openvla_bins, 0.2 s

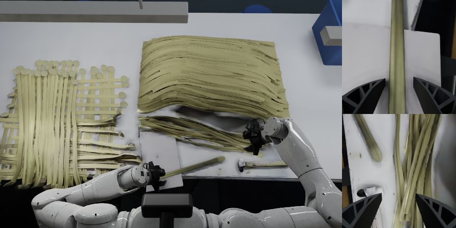R 377 148 1081, -25 35 90, 16 -90 40, 49. L -40 328 1137, 49 22 85, 28 88 -39, 50. Camera 1200, -1 -40 -92

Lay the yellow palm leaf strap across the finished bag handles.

128 128 128 128 128 128 142 128 128 130 128 128 128 142
